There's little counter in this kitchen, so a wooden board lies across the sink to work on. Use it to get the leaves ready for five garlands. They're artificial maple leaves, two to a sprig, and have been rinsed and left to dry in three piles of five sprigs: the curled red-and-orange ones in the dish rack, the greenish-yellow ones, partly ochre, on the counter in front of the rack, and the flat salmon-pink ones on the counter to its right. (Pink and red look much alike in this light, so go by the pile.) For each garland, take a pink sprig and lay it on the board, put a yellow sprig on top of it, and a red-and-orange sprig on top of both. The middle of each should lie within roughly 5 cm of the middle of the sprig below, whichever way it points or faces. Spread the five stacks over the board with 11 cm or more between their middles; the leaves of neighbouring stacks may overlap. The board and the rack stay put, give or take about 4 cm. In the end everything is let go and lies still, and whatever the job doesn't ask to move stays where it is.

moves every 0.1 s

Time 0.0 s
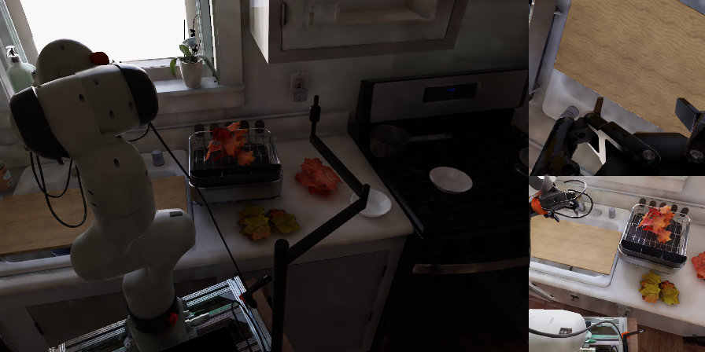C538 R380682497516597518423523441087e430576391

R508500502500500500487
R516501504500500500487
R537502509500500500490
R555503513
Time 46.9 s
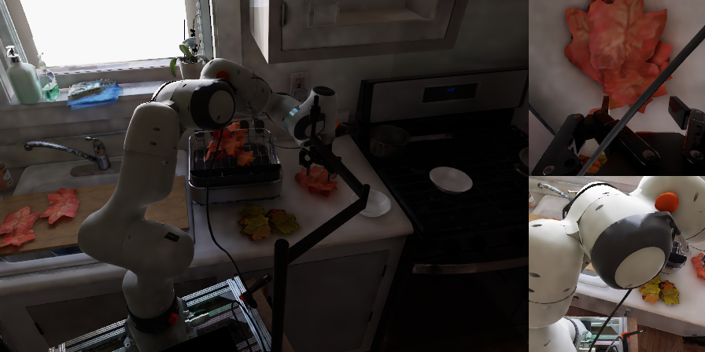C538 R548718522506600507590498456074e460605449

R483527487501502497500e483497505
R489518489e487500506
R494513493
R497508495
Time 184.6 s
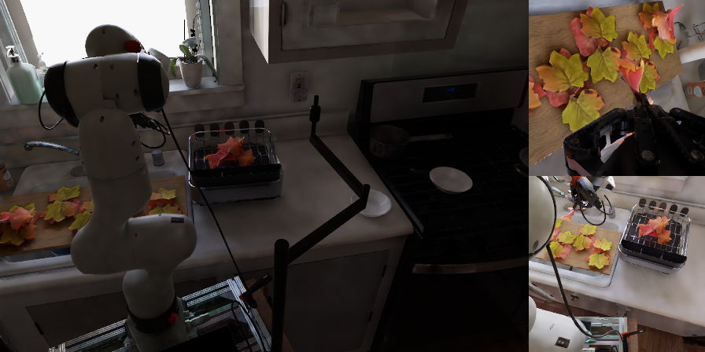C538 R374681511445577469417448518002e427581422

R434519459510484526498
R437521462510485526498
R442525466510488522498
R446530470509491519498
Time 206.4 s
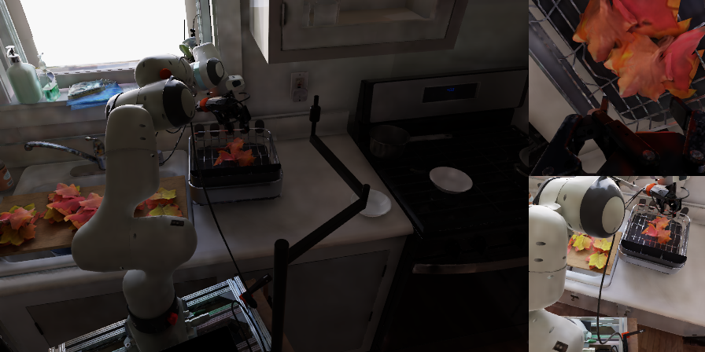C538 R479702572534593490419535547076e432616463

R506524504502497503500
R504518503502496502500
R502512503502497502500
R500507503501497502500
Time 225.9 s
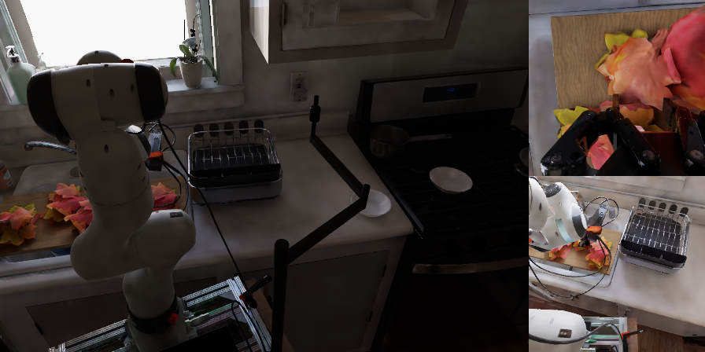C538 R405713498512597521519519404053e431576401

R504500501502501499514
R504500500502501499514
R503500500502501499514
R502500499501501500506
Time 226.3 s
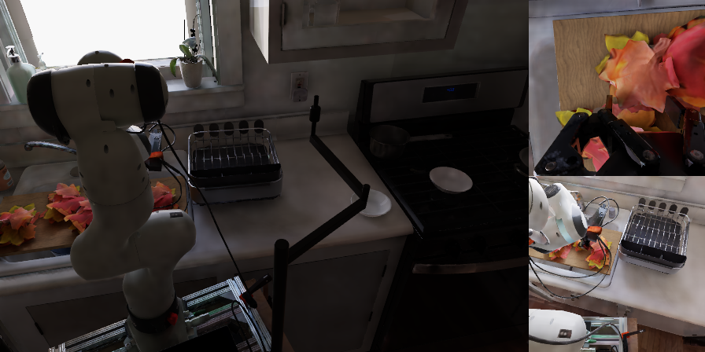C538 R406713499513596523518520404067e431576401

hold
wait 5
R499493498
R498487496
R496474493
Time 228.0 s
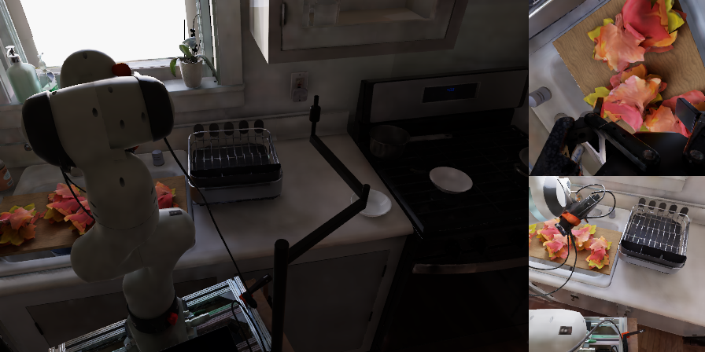C538 R393688494508598518464520409087e437576384

R446466491493550512500
R443468492492551511500
R441471493490552511500
R440474495489550510500
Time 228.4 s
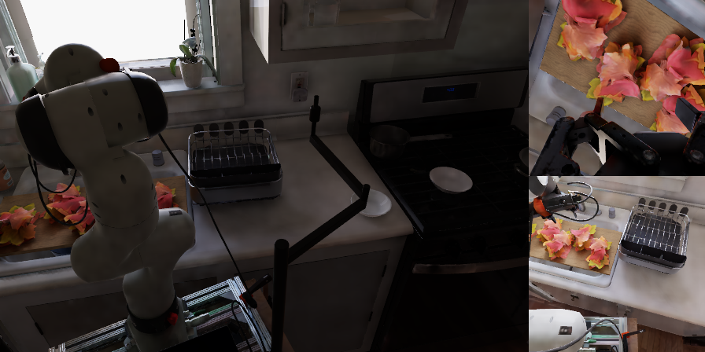C538 R379678492504599512421510440087e434576385

R441476497488548509500
R444479498489539506500
R447481498490530504500
R455485497491519503500
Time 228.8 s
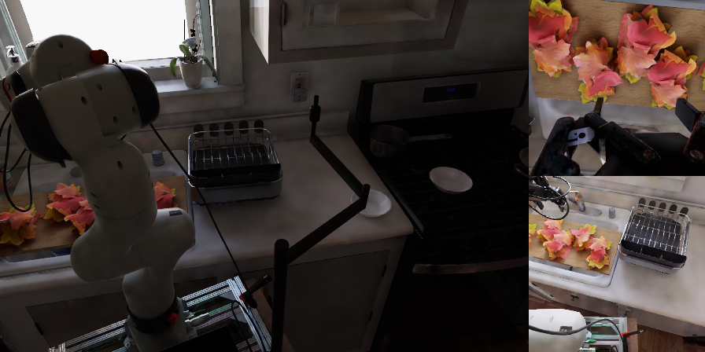C538 R367671492501600507404503473087e431576389

R463489496492511502500
R474494496493505502500
R481498495494502501500
R486500493494501501500
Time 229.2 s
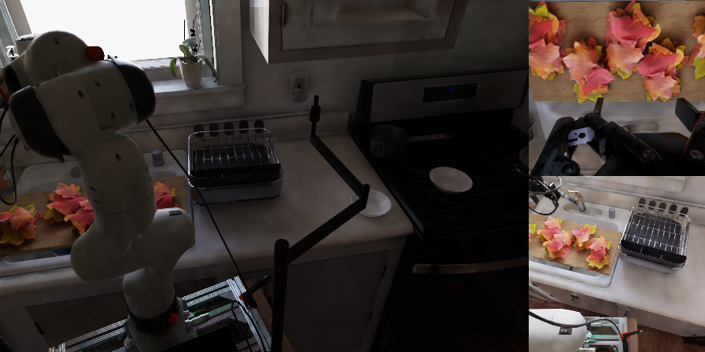C538 R361668493500600506402501482087e428576393

R487501492494500501500
R488501492494500501500
R488501492494499501500
R490501494495499501500
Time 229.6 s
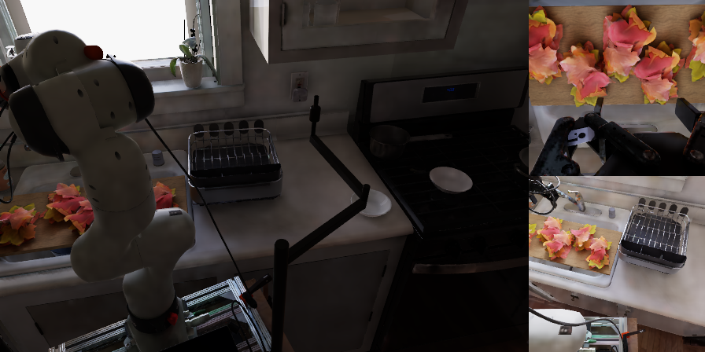C538 R359668491500600502402500482087e428576394

R493501497497499501500
R497501499
hold
hold
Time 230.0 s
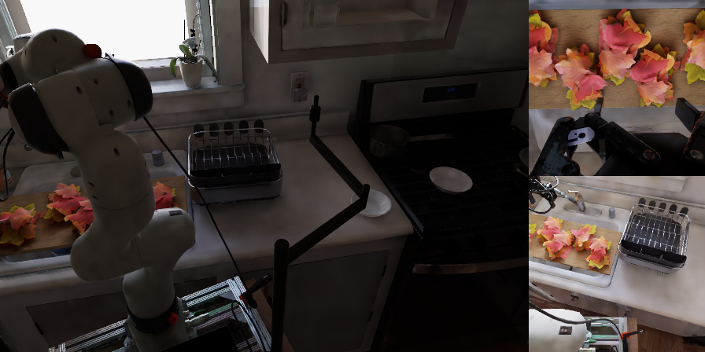C538 R358669491499600500402499482087e427576395

R502499500
R502499500
hold
hold
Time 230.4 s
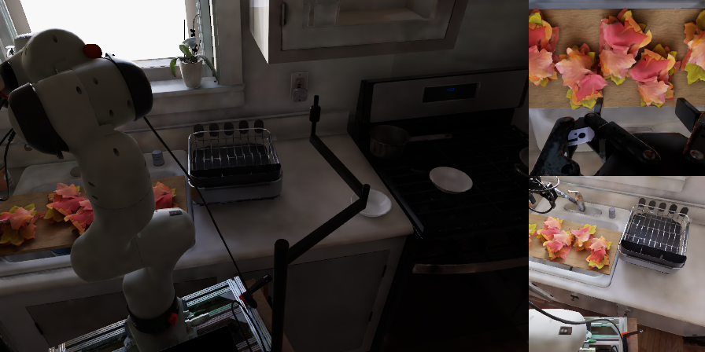C538 R358669491499600500402499482087e427576395

hold
hold
hold
hold
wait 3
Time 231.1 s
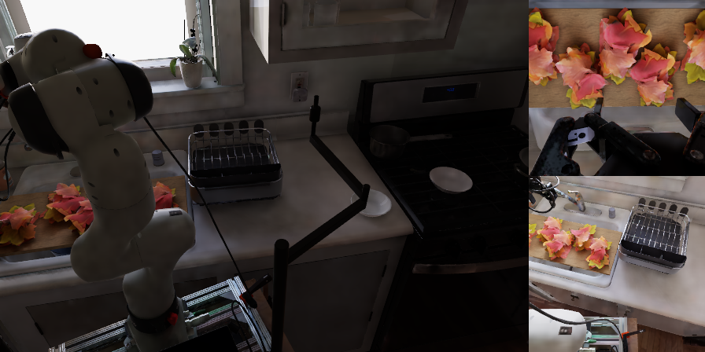C538 R358668491499600500402499481087e427576395

hold
hold
R501501498
R501501498
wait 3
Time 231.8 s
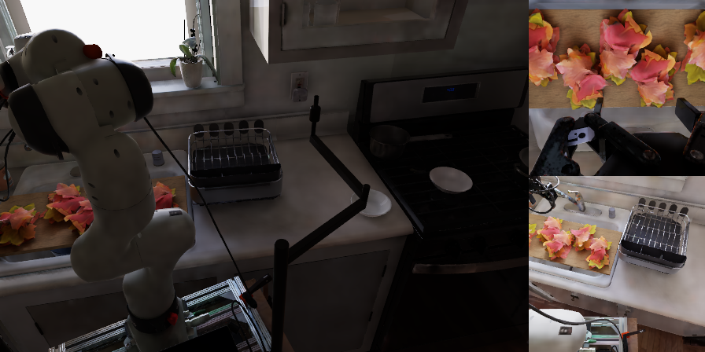C538 R358668491499600500402499481087e427576395

done
